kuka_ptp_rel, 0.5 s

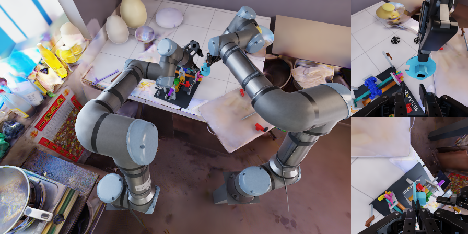R joints -76 -107 -83 -77 114 -191, 610 -183 276, -4 41 -91, -42 82 39, 5. L joints -106 -106 -96 -37 68 42, 598 -109 272, 35 -49 -80, -89 -45 -11, 30. Camera -122 18 1068, 47 0 -89, -4 -100 -2

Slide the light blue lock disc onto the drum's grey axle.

R: GRIP(0.0)
L: PTP_REL {A1 -0.57, A2 0.13, A3 0.35, A4 -0.27, A5 -0.13, A6 0.51}
L: GRIP(29.1)
